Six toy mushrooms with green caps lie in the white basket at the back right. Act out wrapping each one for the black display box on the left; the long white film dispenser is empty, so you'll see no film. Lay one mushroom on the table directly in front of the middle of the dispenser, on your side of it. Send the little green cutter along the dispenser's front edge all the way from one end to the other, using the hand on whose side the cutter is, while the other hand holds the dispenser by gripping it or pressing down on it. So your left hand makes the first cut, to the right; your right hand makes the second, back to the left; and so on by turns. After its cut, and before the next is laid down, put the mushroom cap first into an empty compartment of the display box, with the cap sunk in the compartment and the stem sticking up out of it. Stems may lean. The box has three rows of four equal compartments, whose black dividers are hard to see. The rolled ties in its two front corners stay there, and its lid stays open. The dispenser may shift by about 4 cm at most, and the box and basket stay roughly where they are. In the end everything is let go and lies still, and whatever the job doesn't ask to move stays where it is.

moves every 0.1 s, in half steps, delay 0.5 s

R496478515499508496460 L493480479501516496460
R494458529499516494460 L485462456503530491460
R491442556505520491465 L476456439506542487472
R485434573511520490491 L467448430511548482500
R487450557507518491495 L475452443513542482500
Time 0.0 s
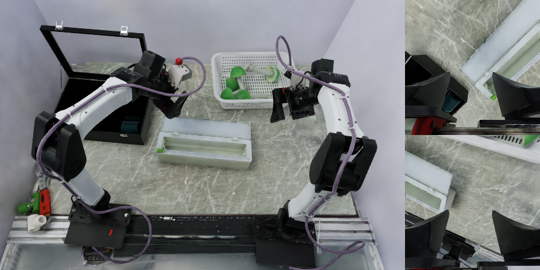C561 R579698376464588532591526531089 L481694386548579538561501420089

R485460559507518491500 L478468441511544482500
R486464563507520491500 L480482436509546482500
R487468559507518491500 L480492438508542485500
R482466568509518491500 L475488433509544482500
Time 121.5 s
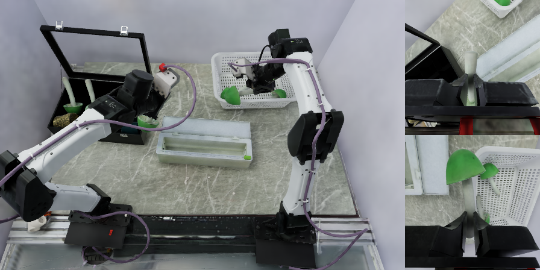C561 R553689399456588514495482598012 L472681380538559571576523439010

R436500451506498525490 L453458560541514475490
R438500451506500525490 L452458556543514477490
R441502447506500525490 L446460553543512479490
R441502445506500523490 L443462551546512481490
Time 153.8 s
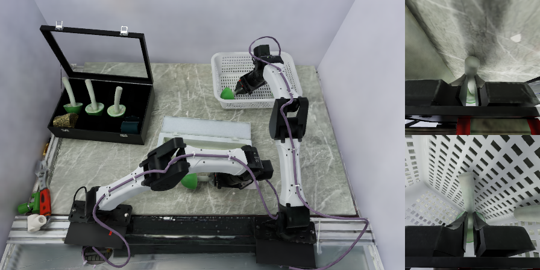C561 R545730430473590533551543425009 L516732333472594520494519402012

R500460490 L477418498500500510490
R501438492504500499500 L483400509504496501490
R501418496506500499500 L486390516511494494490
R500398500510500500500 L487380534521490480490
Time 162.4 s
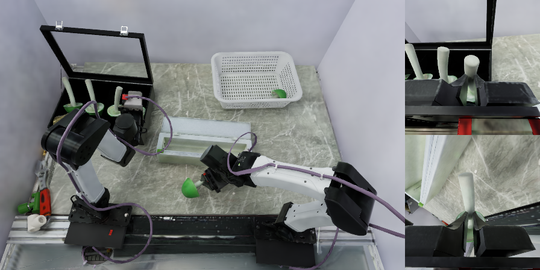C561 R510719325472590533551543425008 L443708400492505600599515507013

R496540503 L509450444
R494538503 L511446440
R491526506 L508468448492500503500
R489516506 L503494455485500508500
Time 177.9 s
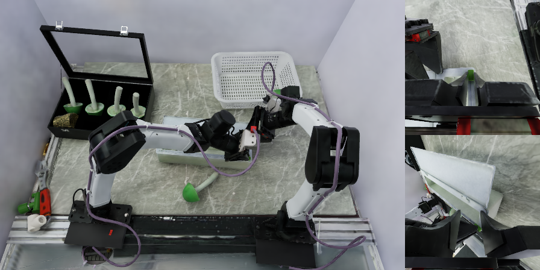C561 R548714365432572516572569493040 L549714347586550492487507401013

R512444502501474484500 L478384499501500494500
R508456501502478488500 L480384499501500492500
R510460500502476488500 L458386505502500488500
R511462502504474487500 L434404506500500490500
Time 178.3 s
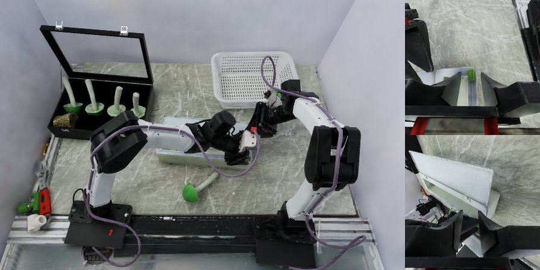C561 R549710367437576517576564493032 L549715347586551492487508401042

R513458516508472485500 L410422504499500494500
R508462513508478489500 L422442496
R512464514510472486500 L438450481493496507500
R517468520513466482500 L453458471491488518500
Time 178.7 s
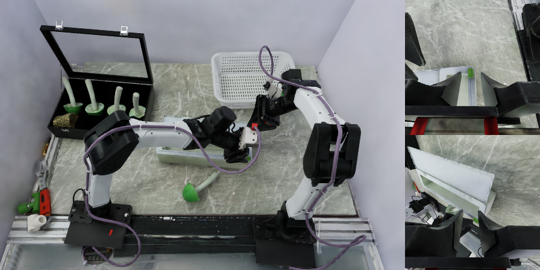C561 R552706370441580513581559502032 L548708347585552492486508401042

R522466535517460477500 L451468469486476528500
R522468539518456475500 L450460478489466532500
R524468535516456475500 L455456475492464528500
R523468533516456475500 L456464477494462527500
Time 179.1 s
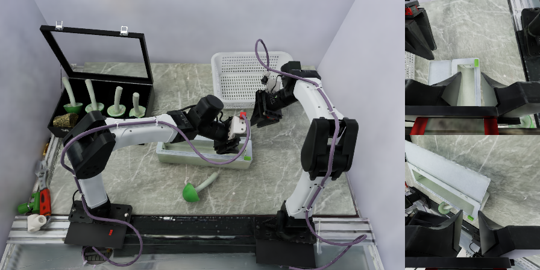C561 R554703373446584510584553513032 L539699351586550496489510401042

R525468530516456475500 L456476477494462525500
R525468530516456475500 L458480478492462526500
R525468530516456473500 L458482480494462523500
R525468530516456473500 L461482482494462523500
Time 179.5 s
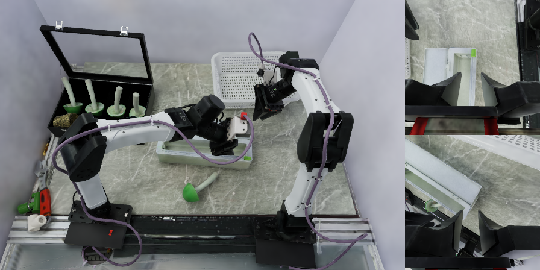C561 R558702380454588508585542532032 L534698348578563501497505400042

R525468530516456473500 L462490480492464524500
R525468528518456473500 L462496478492464526500
R525468530518456473500 L462504478490464528500
R525466532518456473500 L460510476491462530500
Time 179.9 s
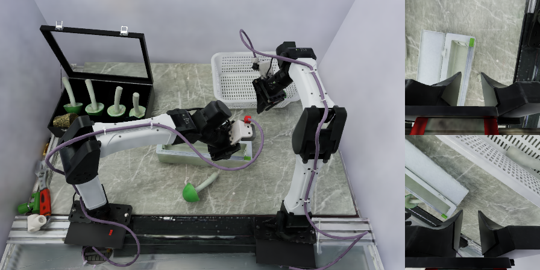C561 R563701388463593508580527553032 L529698345566574510510505401042

R522466539520456475500 L460512476491462530500
R523468541520456475500 L460510476493462530500
R523470541520456473500 L460508476493462530500
R522468547522456472500 L460510476493462530500
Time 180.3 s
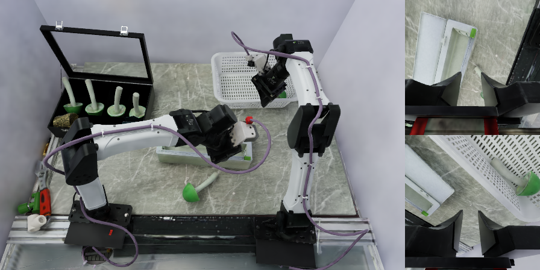C561 R567699396474596510570512570032 L526697342555581517522506403042

R520472551524456472500 L458512476493462530500
R519472554524456474500 L456514477494462529500
R520476560528458473500 L456516477494462529500
R519476568532458475500 L458516476494462529500
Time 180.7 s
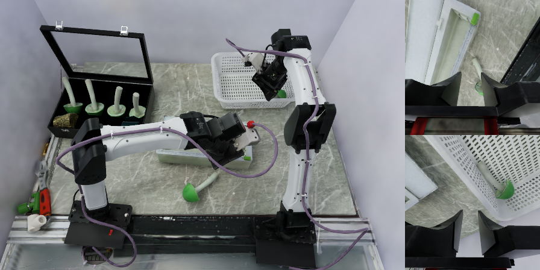C561 R572698403484598515555497584032 L523700339540589521534507406042

R517486572534458474500 L462516478496462529500
R517496570532458475500 L466518479496464527500
R516500564533464477500 L473524480498468523500
R514494561535470480500 L477528483499472516500
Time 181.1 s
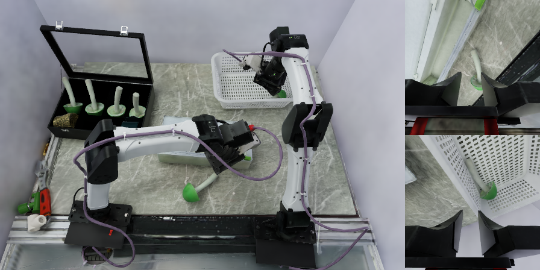C561 R575698410493598519535484593032 L520703335524594523545510412042

R509476547532480487500 L482518489500478510500
R503462534527488494500 L483512493501484508500
R502448524526494498500 L483508495501488506500
R500452512520498499500 L483510495501490506500
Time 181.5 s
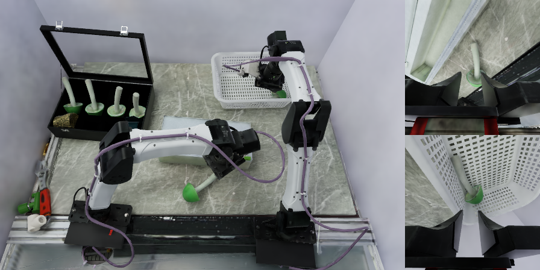C561 R578704419499597526512474596032 L517708333508597523555515418042

R500456502514500500500 L481512493501492506500
R501454504512502502500 L479512493501492508500
R498454502512502502500 L479512493501494508500
R500456500511502502500 L481512493501494506500
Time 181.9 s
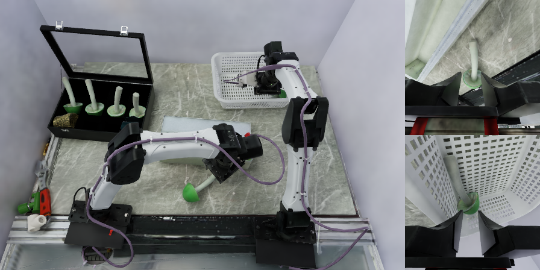C561 R580713423503595530499470595032 L517712331501597522560517422042

R500460498511502502500 L481512493501494506500
R500456500511502502500 L481512495501494506500
R500454502512502502500 L485510494503494506500
R500448502512502502500 L485508494503494504500
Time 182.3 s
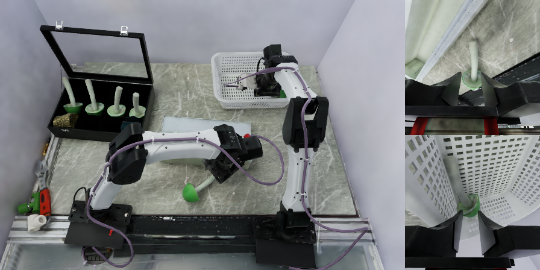C561 R580716423503595531497469595032 L516714331500598522560518422042

R500446500511504502500 L485506494503494504500
R500444500511504502500 L485504496503492504500
R500444500511504502500 L485500496503492504500
R500444500511504502500 L485500496503492504500
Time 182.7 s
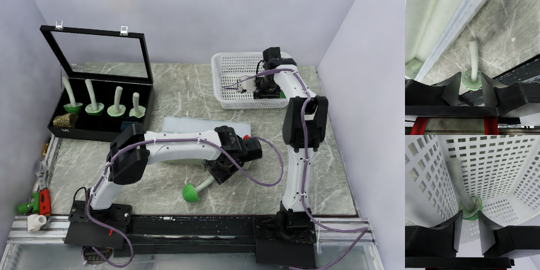C561 R580719422503595530497470595032 L516715331498598522560518422042

R500446500509502503500 L485500496502494502500
R500460498506502501500 L487498496
R500480498 L492494499
L500488502
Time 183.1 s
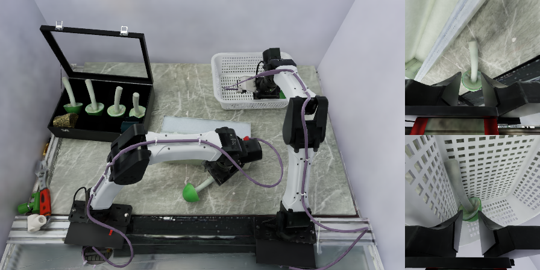C561 R580719422503595531497470595031 L516716331498598522560519422042

R500506500 L502486502
R500504502 L502486502
R499504504 L502486502
R499504506 L502488502
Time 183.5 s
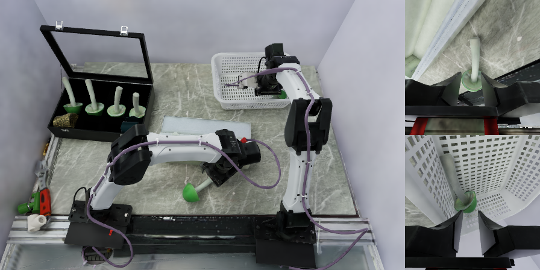C561 R580711422503594535497465594031 L514718330494597522562521424042

R499504506 L502492500
R499504506
R501508504
R500510502
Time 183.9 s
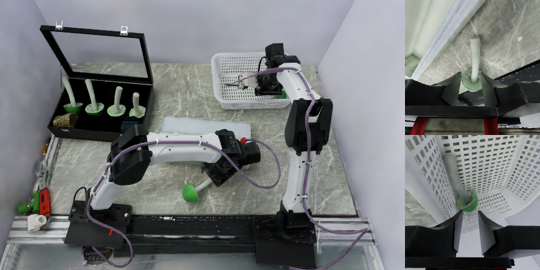C561 R580711421503594534498466594031 L514717330495597522562521424042

R500510500
R500512500
R500510500
R500510500
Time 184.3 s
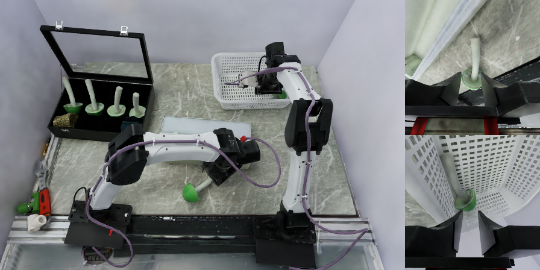C561 R580710422503594535498465594031 L514716330496597523563520425042

R500506500
hold
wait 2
R499518492486500500500 L511530504500500498500
R499536484471500498500 L519560507501500494500
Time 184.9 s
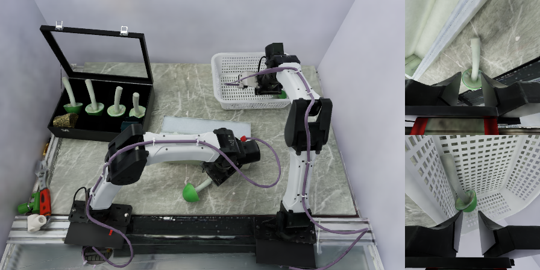C561 R580711422503594534498466594031 L514716330497597523563520425042

R499538482471500498500 L519560507501500494500
R501548465461500498500 L515566506
R500548449453500497500 L513566506500500498500
R499538466461500498500 L500572502499500504500
R498536472467500497500 L490572500497500509500
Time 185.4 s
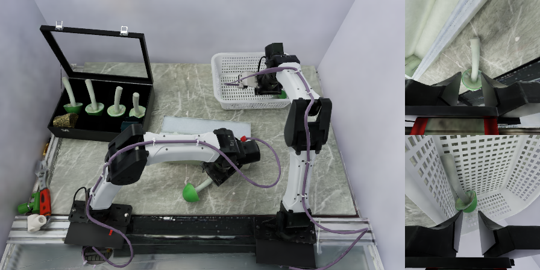C561 R580712423503594533498467594031 L514717330497597523563520425042

R499528468473500498500 L490556500497500509500
R498518476480500499500 L496538501497500507500
R499514482486500498500 L503524504
R498514486488500500500 L501520504
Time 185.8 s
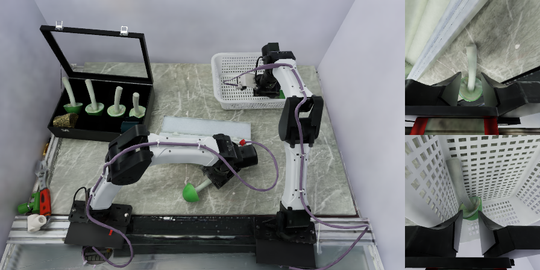C561 R580719423504598520498480598031 L515724330500597524563518425042

R499520484486500500500 L500518502
R501520484486500498500 L500518502
R499522484484500499500 L500516500
R497516480486500500500 L502508500
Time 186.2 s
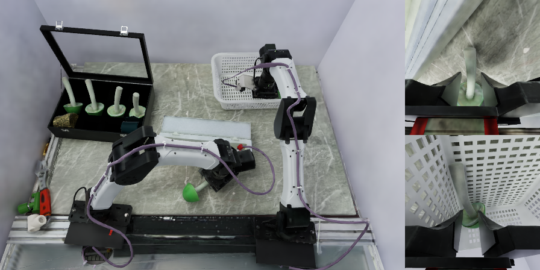C561 R580723422505599511497489599031 L514730330497597523563520425042

R499516480486500500500 L504500499
R498518476484500501500 L506494501
R499514480486500500500 L506494501
R497512480488500500500 L506494501
